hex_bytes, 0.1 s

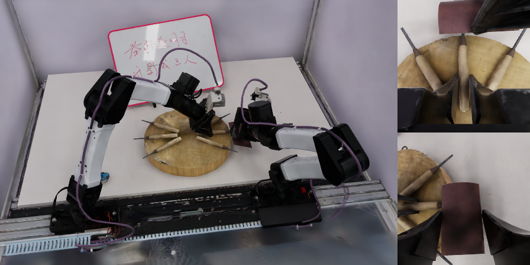R 148 967 1020, -24 49 84, 95 31 9, 66. L 41 977 1030, 77 64 5, 8 -2 -100, 15. Camera 1041, 0 69 72, 100 0 0

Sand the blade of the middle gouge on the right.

85B7C884C87087B7E473F800800800800800800FFF
